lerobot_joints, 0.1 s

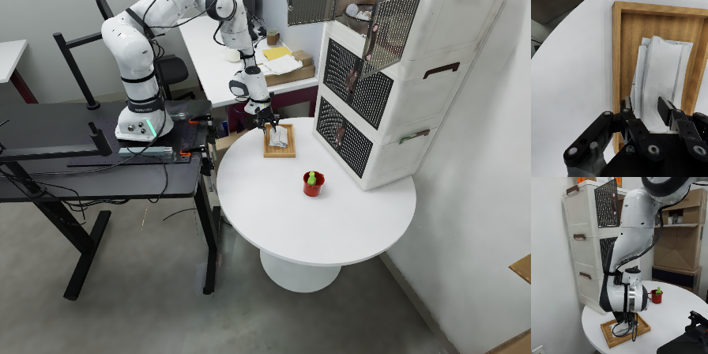R joints 33 62 3 -114 64 192 64, 480 206 68, 20 -2 -98, 98 -6 21, 41. Camera 395 -976 985, 3 69 -73, 100 -6 -1
{"j1.pos": 32.9, "j2.pos": 62.1, "j3.pos": 2.9, "j4.pos": -113.6, "j5.pos": 63.6, "j6.pos": 192.5, "j7.pos": 63.6, "grip.pos": 47}

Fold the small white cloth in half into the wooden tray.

{"j1.pos": 48.9, "j2.pos": 48.5, "j3.pos": -12.7, "j4.pos": -125.0, "j5.pos": 63.3, "j6.pos": 175.6, "j7.pos": 71.9, "grip.pos": 50}
